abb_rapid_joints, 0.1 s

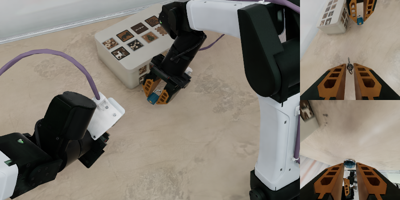R joints 8 110 80 -63 -33 60, 330 -174 76, -10 53 -84, -82 -53 -23, 22. L joints -57 88 52 -9 -15 17, 263 -17 114, 59 -43 -69, -79 -49 -37, 13. Camera -120 -12 697, 57 -19 -80, -33 -94 -1
T_ROB_R: MoveAbsJ [7.8,109.9,80.1,-63.0,-32.7,59.9], vmax, fine, tool0;
T_ROB_R: g_MoveTo 22.4;
T_ROB_L: MoveAbsJ [-57.0,88.3,52.3,-9.0,-14.8,16.6], vmax, fine, tool0;
T_ROB_L: g_MoveTo 13.1;

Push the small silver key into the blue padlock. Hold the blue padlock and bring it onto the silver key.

T_ROB_R: MoveAbsJ [14.8,101.8,77.6,-56.0,-36.5,66.3], vmax, fine, tool0;
T_ROB_R: g_MoveTo 12.1;
T_ROB_L: MoveAbsJ [-54.2,94.2,57.0,1.3,-6.7,27.6], vmax, fine, tool0;
T_ROB_L: g_MoveTo 6.0;
